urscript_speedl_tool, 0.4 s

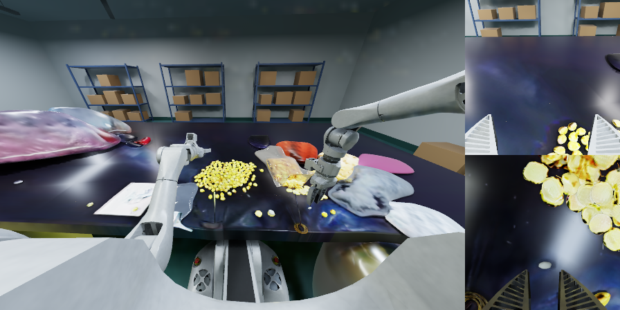R 395 510 454, 0 100 -1, 95 0 31, 36. L -212 377 763, 0 40 92, 100 1 -1, 119. Base. Camera 566, 0 48 88, 100 1 0

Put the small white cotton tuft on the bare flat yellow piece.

speedl(in_tool([0.005, 0.006, 0.025, -0.01, 0.00, 0.00]), a=5) # right
rq_move(179) # right
speedl(in_tool([0.000, 0.000, 0.000, 0.00, 0.00, 0.00]), a=5) # left
rq_move(3) # left
set_base([0.000, 0.000, 0.000])
